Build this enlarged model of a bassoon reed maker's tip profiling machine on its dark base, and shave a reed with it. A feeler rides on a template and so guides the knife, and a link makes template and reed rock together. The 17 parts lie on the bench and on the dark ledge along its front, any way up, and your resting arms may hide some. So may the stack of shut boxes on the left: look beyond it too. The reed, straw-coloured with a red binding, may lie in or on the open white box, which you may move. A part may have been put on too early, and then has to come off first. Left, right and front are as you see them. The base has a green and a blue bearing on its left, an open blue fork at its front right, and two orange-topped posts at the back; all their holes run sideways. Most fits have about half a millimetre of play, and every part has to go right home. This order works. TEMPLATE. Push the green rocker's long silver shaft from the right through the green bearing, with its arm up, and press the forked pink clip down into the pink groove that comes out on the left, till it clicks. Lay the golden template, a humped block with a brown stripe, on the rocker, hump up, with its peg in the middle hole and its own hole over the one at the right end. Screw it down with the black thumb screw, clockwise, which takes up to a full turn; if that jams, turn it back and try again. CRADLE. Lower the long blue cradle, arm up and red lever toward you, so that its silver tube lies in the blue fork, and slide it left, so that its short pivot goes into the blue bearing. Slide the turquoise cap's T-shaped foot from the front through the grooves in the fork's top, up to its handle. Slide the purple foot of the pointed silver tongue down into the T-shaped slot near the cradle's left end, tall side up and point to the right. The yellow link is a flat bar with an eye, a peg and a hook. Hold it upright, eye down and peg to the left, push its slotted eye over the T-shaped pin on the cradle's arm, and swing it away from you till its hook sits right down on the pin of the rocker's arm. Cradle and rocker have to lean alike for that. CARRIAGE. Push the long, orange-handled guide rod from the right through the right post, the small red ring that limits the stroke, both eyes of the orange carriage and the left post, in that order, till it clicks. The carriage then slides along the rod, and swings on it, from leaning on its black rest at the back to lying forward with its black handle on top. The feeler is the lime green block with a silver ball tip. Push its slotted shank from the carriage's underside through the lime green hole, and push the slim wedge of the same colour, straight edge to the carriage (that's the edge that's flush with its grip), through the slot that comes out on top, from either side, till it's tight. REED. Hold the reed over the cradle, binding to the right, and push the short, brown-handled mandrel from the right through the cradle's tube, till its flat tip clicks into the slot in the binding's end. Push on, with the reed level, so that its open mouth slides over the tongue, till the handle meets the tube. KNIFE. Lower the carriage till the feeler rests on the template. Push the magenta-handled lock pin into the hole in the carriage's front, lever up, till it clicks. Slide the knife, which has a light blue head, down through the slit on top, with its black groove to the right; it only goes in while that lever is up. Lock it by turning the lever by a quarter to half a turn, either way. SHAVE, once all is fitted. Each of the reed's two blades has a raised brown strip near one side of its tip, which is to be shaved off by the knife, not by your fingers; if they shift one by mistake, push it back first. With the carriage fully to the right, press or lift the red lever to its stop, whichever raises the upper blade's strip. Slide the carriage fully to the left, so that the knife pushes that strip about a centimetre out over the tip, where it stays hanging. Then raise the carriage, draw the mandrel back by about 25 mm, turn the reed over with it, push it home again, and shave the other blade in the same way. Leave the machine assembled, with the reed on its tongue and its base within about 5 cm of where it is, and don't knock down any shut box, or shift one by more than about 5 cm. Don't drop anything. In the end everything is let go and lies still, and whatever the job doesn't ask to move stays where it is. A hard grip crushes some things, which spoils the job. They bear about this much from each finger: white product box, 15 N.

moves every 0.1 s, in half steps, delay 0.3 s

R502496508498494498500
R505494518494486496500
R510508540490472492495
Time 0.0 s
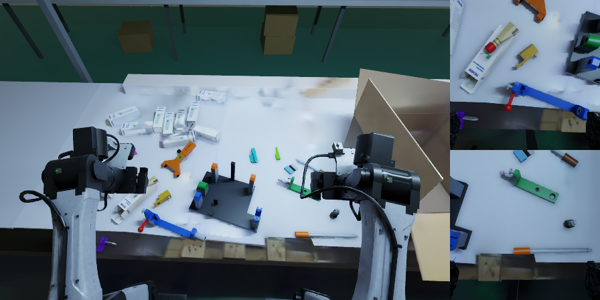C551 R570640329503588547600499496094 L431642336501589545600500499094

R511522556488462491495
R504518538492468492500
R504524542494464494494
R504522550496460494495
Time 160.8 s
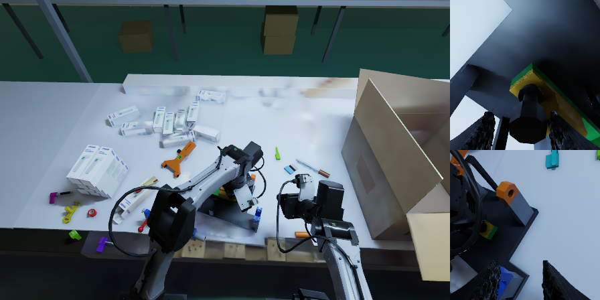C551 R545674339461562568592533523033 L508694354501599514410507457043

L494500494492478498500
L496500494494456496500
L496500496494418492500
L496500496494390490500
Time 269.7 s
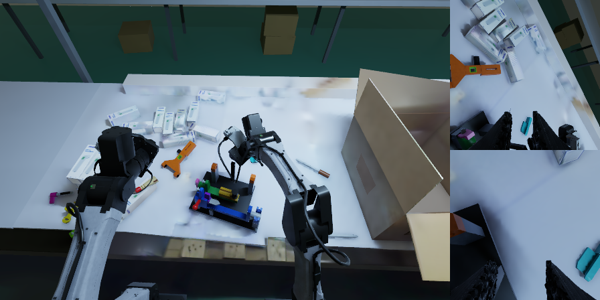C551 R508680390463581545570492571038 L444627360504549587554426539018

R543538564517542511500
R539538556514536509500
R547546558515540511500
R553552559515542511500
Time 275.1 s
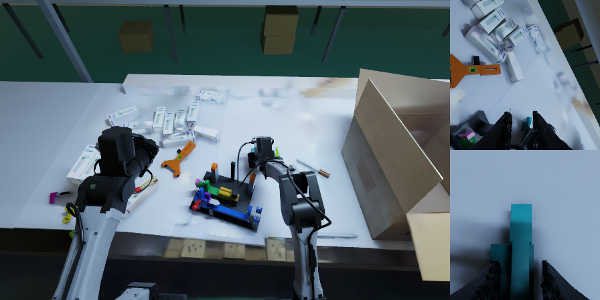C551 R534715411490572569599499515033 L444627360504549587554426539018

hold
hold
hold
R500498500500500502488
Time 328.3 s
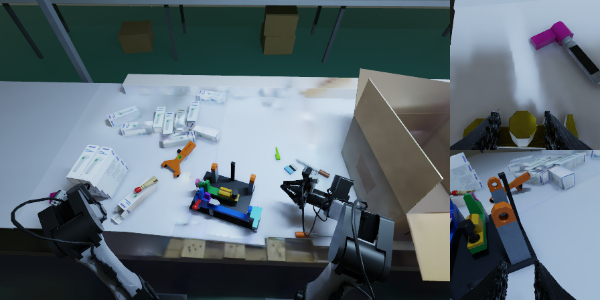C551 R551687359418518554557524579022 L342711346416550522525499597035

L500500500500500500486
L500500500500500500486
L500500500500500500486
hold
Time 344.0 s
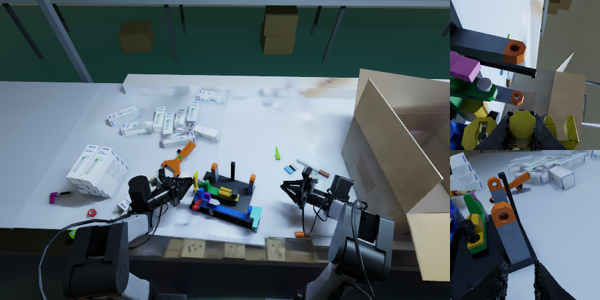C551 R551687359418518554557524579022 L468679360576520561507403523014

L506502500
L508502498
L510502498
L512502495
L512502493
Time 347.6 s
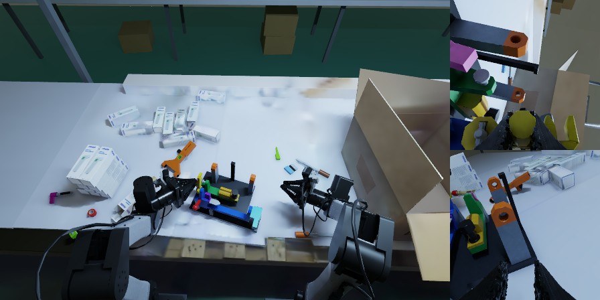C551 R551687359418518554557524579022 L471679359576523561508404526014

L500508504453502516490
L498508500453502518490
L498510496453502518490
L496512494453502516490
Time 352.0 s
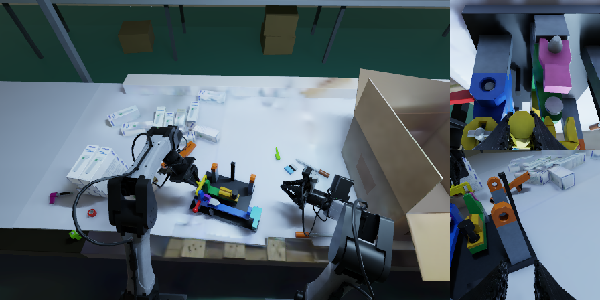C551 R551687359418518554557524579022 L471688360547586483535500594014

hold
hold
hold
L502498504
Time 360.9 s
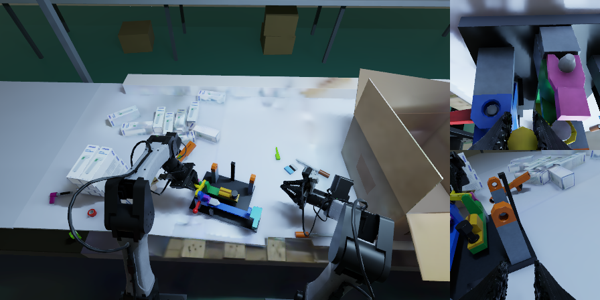C551 R551687359418518554557524579022 L471694359550586487534494594018

L502482508508500492500
L500482508506500494500
L500488506506500496500
L500492504
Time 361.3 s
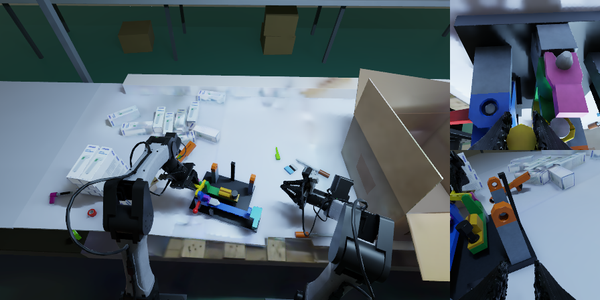C551 R551687359418518554557524579022 L471693359551585489534492594018

L502494504
hold
hold
L500502500500500500495
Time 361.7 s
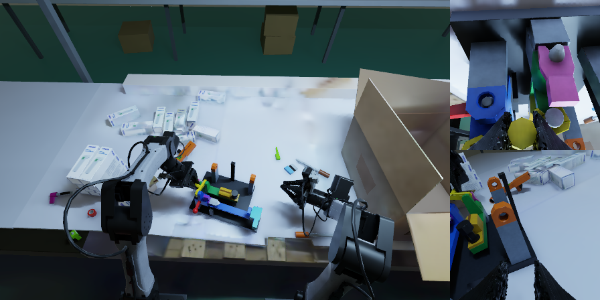C551 R551687359418518554557524579022 L471691360553585491533490594018

L500502500500500500495
L500502500500500500494
L500502500500500500495
L500502500500500500495
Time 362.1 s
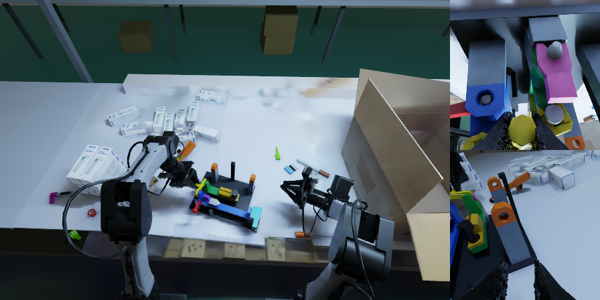C551 R551687359418518554557524579022 L472691360553584491533489594016

L500502500500500500507
hold
hold
hold
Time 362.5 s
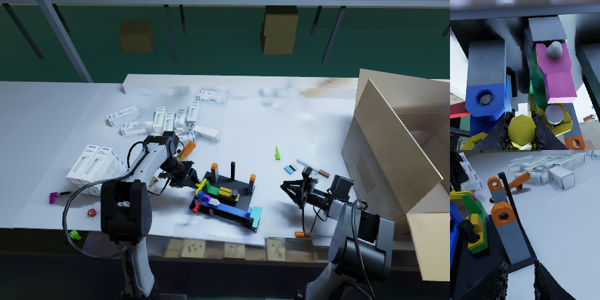C551 R551687359418518554557524579022 L472691360553584491533489594016

L500502500498500502500
L500502500496500504500
L500502500496502506500
L500502500494502506500
L498502500494502508500
L496504500492502510500
L496504498490502510500
L496504498490502510500
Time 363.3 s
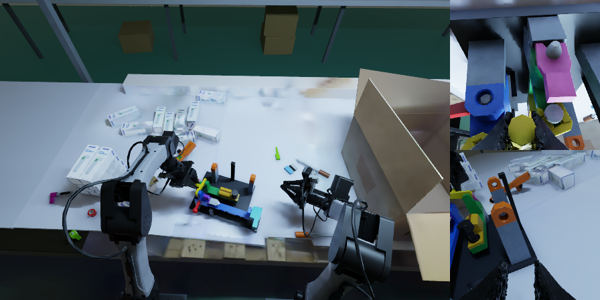C551 R551687359418518554557524579022 L471691360553584492533488594016

L496506496489502511500
L498506496487502511500
L498508496487500511500
L496508496486500509500
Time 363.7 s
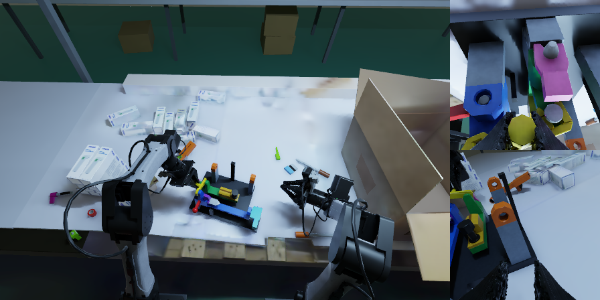C551 R551687359418518554557524579022 L472691360550586491535489593016

L494508494486500509500
L494508494484500509500
L496510494484500509500
L496510492484498509500
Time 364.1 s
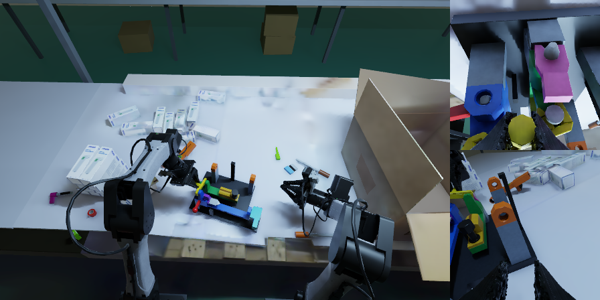C551 R551687359418518554557524579022 L472691360548587489536492593016

L496510492482498509500
L494510492482498509500
L494510492482498509500
L494510490486498509500
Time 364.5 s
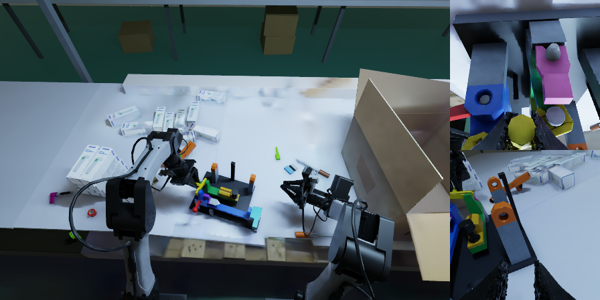C551 R551687359418518554557524579022 L472691361547587487536494593016

L494510490486498509500
L494510490488498509500
L494510492488498509500
L494510492488498507500
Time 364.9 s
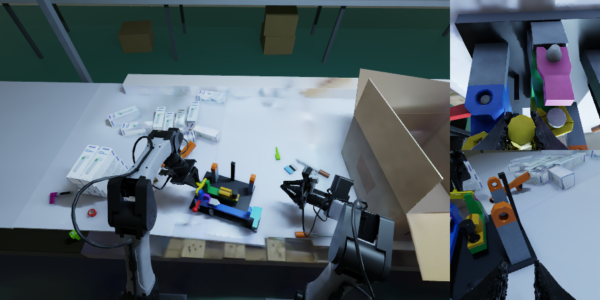C551 R551687359418518554557524579022 L472691361547587485536496593016

L494508492490498506500
L496508492492498504500
L498506492494500502500
L496506494
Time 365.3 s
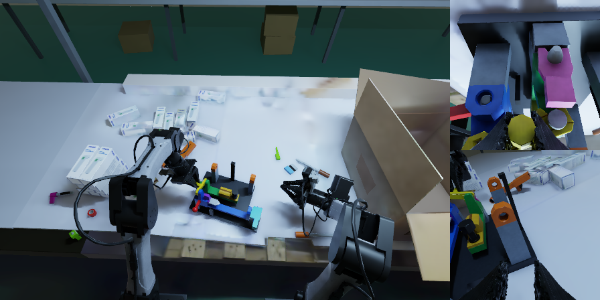C551 R551687359418518554557524579022 L472691361546587483536499593016

L498506494
L498506494
L498506494
L498506494
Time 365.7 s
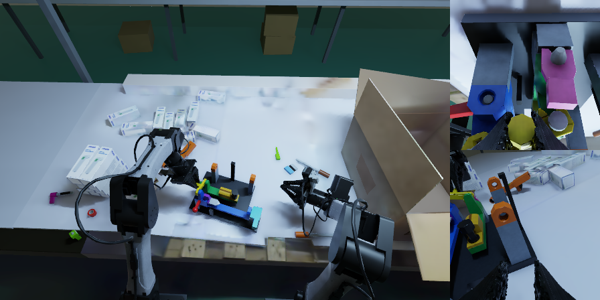C551 R551687359418518554557524579022 L471691360545587482536500593016

L498506494
L498506494
L498506494
L500506494
L500506494
L498506494
L498504496498500502490
L500502498
L500502498498500500514
L498502498498500500506
hold
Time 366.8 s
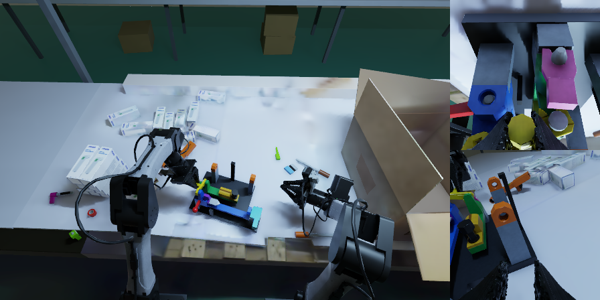C551 R551687359418518554557524579022 L471691360545587482536501593016

L506494508506500496500
L508490510508500496500
L508490510508500496500
L506492510508500496500
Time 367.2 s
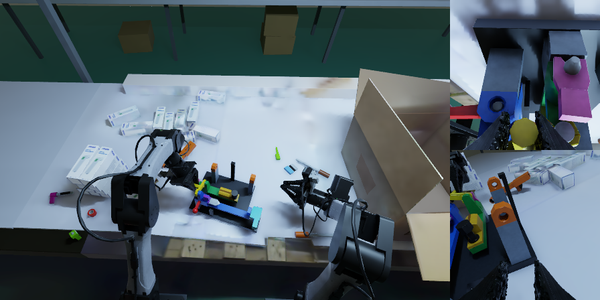C551 R551687359418518554557524579022 L470693359543588478536505593021

L503488512508500496500
L503484512508500496500
L501480512508500496500
L501476512508500496500
L499472514508500496500
L497468514508500496500
L493462514508500496500
L491460514508500496500
L487454513510498496500
L483448513512498495500
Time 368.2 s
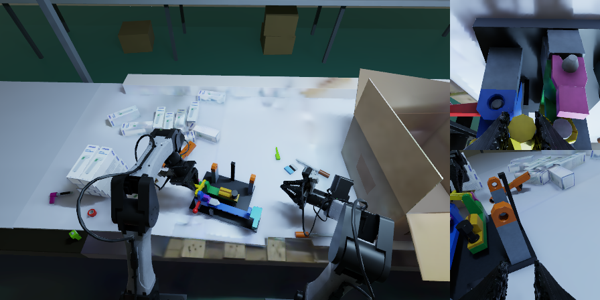C551 R551687359418518554557524579022 L470692359543588479536505593021

L487456511512498495500
L492458510512500495500
L498462508512502495500
L500462508512502495500
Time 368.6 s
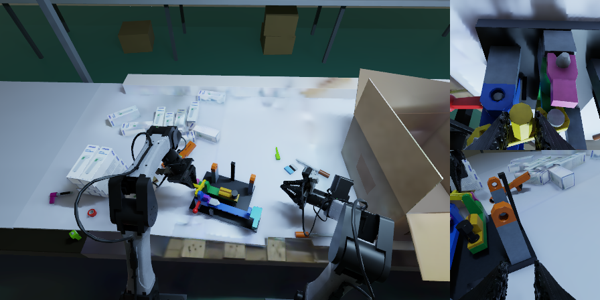C551 R551687359418518554557524579022 L468690360543588480534504594021

L500464508512502495500
L500464510512502495500
L500466508512500495500
L500472504508500498500
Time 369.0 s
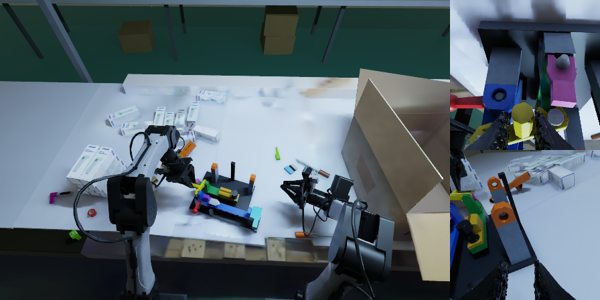C551 R551687359418518554557524579022 L467689360544588481534504594021

L502482502
L504492502
L502502500
L502504500
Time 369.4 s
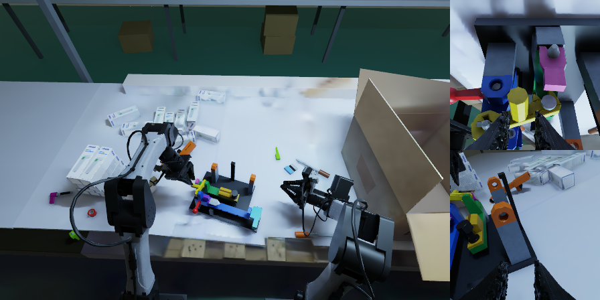C551 R551687359418518554557524579022 L467685361544588485534499594021

L502506500
L502506500
L500506500
L500506500
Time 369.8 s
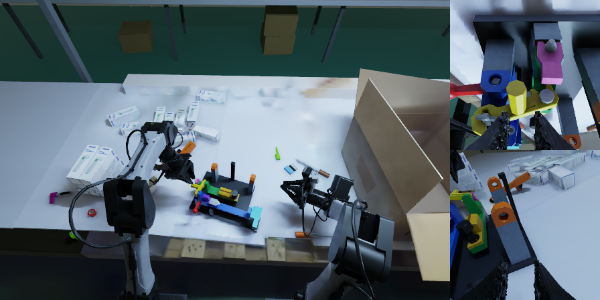C551 R551687359418518554557524579022 L467684361545588485534498594021

L500506500
L500504500
L500506500
L500506500
R514488491496500500500 L496502502506504496500
R529476483492502500500 L492500502512506493500
R523478485476504501500 L486496505517510489500
R505486486464504502500 L482488509525512489500
R483502483452506502500 L481478515537516486500
R477512483444508501500 L481474515543520484500
R473512485442508499505 L479474517549524484500
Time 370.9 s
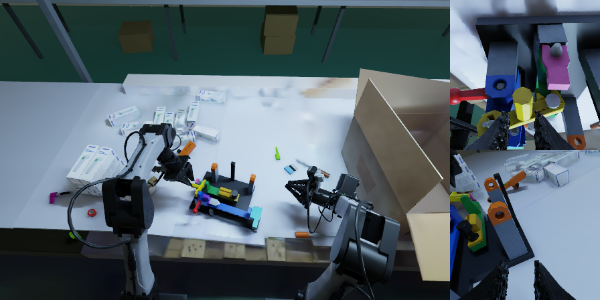C551 R555685359419521554558529576022 L466685360547587485537497593021

R477510489442510499505 L475476519553526483500
R479510489442514497500 L475476519557528485500
R479512485440516497500 L475476519561528487500
R481510485442518495500 L477476521564528489500
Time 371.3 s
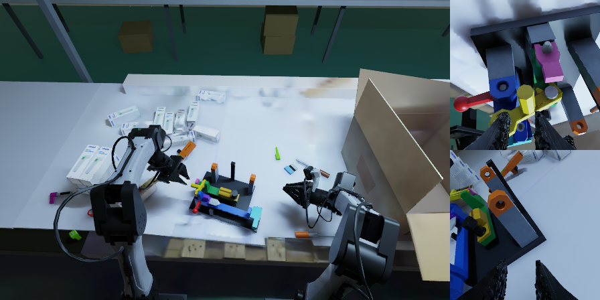C551 R552688356420533550560547565025 L462683360552585494543480588021

R483508487442520495500 L477476521566530491500
R485508485444522493505 L479478521568530493500
R487508483443524491505 L479482521568530495500
R489508481445524489500 L479484519568528499500
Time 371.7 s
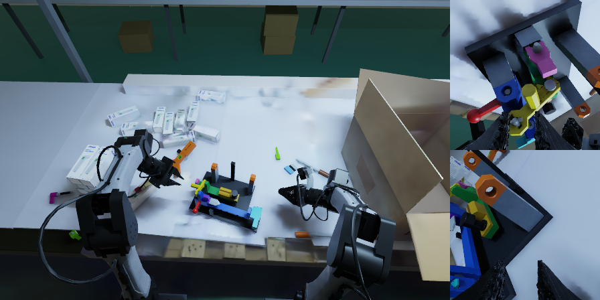C551 R549692354423546543563563545026 L457681360558581507550458576021

R491506480445526487500 L479484519570528501500
R493506480447528485500 L479486517570528503500
R495506476449530484500 L479486517572528504500
R497504476449532482505 L479490515572526506500
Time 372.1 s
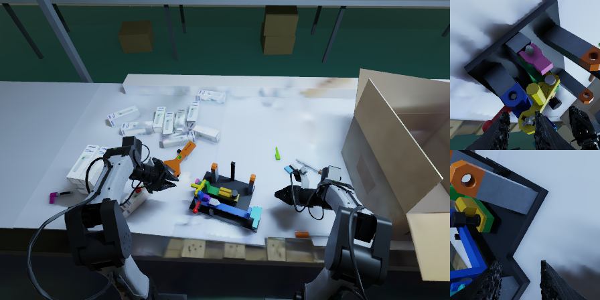C551 R546696351428559536568570521031 L453680358562576519556440557021

R501502476451534480505 L481490513572526508500
R503500476453536478500 L480492509573526510500
R505500472455538478500 L482492509575526512500
R507498472457538476500 L484494505575524516500
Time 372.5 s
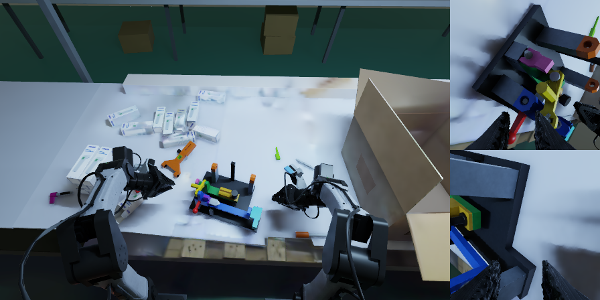C551 R544698348436571528573568494034 L450682356564570531561429535021

R511496471459540474500 L486494503575524518500
R513494471461542472505 L486490501575524520500
R515492469462542470505 L486490501575522520500
R516490467464544468500 L488490497575522522500
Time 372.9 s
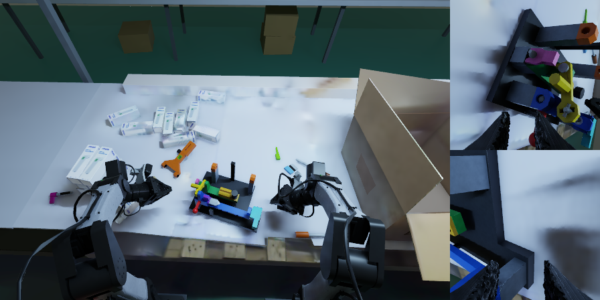C551 R543700343446582520575558469035 L447685352565563541566426510021

R520490467466546466500 L492490494573522524500
R522488467468546464500 L494486498567520523500
R526486467470548461500 L494482502561516521500
R528484467474548459506 L494480508547512516500
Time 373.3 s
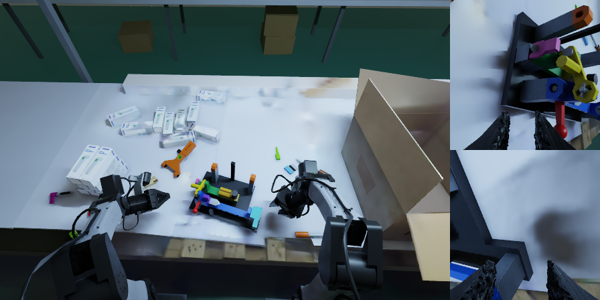C551 R543701339459590512573541446040 L446688347565556551571431486021

R530482464478548459506 L495478512537508512500
R532480464482550457505 L497476516528506509500
R536478466484550455500 L497480514522504507500
R538476466488550453500 L499482512518504505500
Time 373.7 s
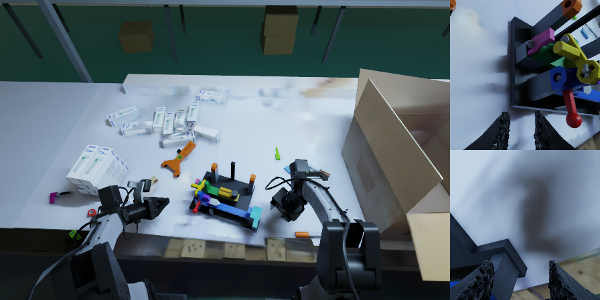C551 R544701335474596505565522427044 L446689345564550558574440469021

R540474468490550452500 L498484510518504505500
R542472468494550450500 L498486510514502503500
R544470468498550450500 L498488508510502502500
R544470468501550448500 L498492506506500502500
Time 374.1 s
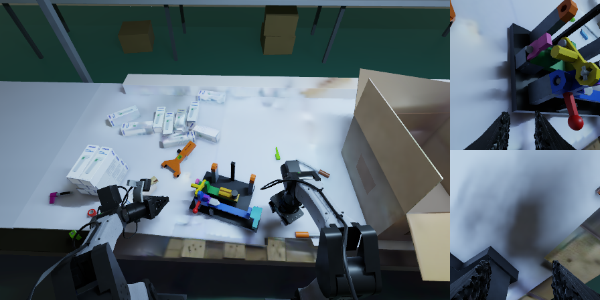C551 R546701331491600501551505414047 L445688346564549559575444465021

R546470468503548446500 L498496504
R546478466505546444500
R548486464507544442500
R552494461509542441500
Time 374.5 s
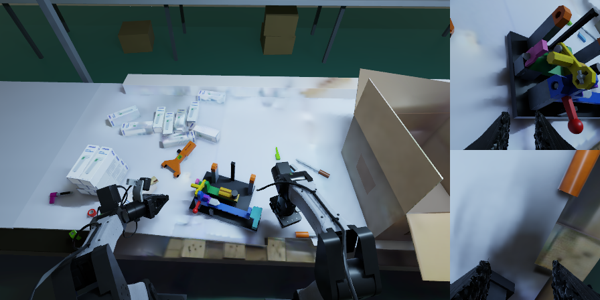C551 R548699328509600499531496405047 L445686347564546561575447461021

R558502457509540439500
R554500463506530452500
R551502471504520462500
R547504478501512470500
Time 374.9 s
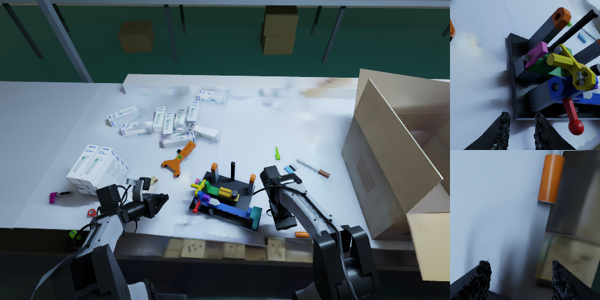C551 R550699325529596500512496401047 L445686347564546562575447461021

R541508480499506474500
R537508488501504476500
R536510490501504478500
R538510490501504478500
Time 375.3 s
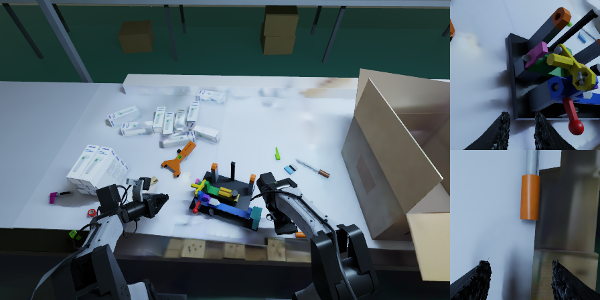C551 R553701322539592498501498400047 L445686347564546562575447461021

R536510490501502480500
R532506490499502480500
R528502493499502482500
R528498493497502482500
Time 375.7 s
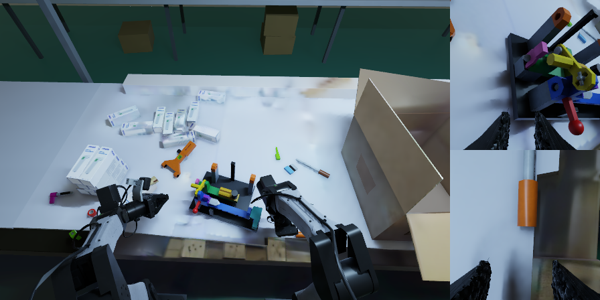C551 R555703322542591499500499400047 L445686347564546562575447461021

R528498491497500482500
R527496489497500482500
R527496489497500482500
R526496491495500484500
